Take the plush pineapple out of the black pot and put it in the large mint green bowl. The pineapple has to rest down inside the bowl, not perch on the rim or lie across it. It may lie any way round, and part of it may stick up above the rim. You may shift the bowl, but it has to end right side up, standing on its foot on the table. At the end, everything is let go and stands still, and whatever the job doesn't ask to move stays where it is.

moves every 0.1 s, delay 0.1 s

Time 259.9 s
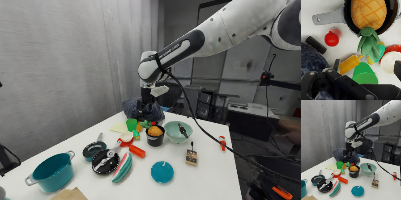C520 R490577395492600504442499418088e583481315

R496531493502498501482
R498526497503499501482
R499523500503499501486
R499520501503499501500
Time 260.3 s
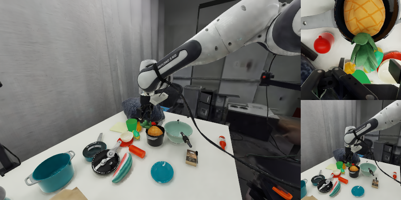C520 R489586392492600503443498418072e582483316

R499518501503499501500
R499515501503499501500
R499513501
R499512501
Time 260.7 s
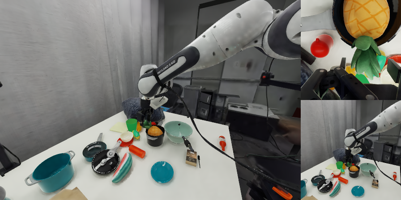C520 R489591392492600503443498418070e581486316

R499511501
R499511500
R499509501503499501460
R499506501503499501460
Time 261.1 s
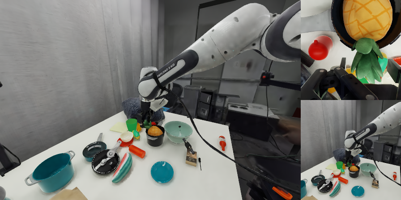C520 R489594392492600503443498418069e580487317

R499504501502499501460
R499502500502499501460
R499501501502499501460
R500501500502499500463
